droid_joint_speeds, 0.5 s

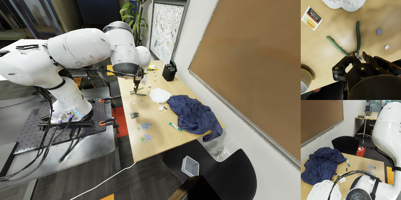R joints -26 71 47 -113 -81 137 -76, 463 258 58, -4 3 -100, -51 -86 -1, 36. Camera 250 -507 754, 33 61 -73, 92 -37 10

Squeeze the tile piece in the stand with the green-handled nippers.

[-0.03, 0.02, 0.01, 0.00, -0.03, 0.00, 0.00, 0.59]
